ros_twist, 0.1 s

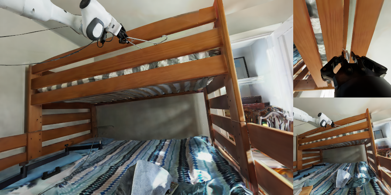R 504 -485 1040, 79 -61 -2, 1 -2 100, 36. Camera -276 -405 513, 97 -22 11, -21 -97 -10

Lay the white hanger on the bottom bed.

twist: {linear: {x: 0.000, y: 0.000, z: 0.000}, angular: {x: 0.00, y: 0.00, z: 0.00}}
gripper: {position: 0.036}
